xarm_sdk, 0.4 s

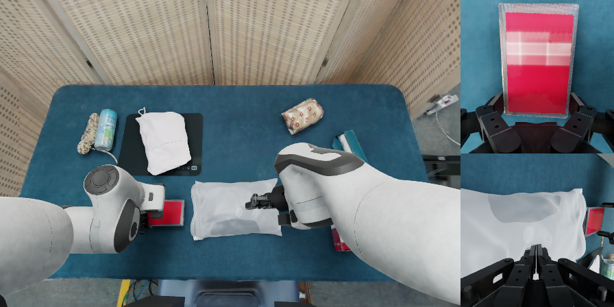R 366 -57 61, -5 68 -73, -4 73 68, 1. L 337 262 26, -2 -1 -100, -100 -8 2, 78. Camera 199 -6 854, 39 2 -92, 4 -100 -1
right.set_servo_cartesian([366.2, -56.6, 60.8, 136.9, -0.3, -176.5])
right.set_gripper_position(14)
left.set_servo_cartesian([336.9, 261.8, 25.8, 178.6, -0.2, -85.6])
left.set_gripper_position(783)

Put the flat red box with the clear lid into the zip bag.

right.set_servo_cartesian([366.0, -56.7, 60.8, 137.0, -0.4, -176.5])
right.set_gripper_position(3)
left.set_servo_cartesian([347.2, 260.5, 26.6, 179.9, 0.0, -85.5])
left.set_gripper_position(383)
